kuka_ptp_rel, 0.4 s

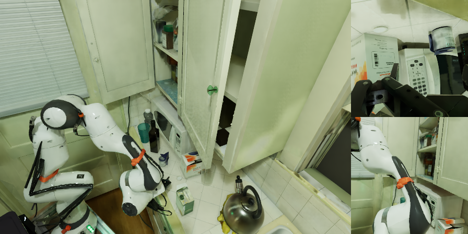R joints 48 21 -90 -160 113 106 -142, 417 -178 98, 85 27 -46, -22 96 15, 88. Camera -77 -654 1006, 64 49 -59, 61 -79 1

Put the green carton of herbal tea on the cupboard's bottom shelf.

PTP_REL {A1 4.10, A2 1.92, A3 -7.57, A4 -3.85, A5 4.96, A6 2.76, A7 -0.67}
GRIP(88.6)
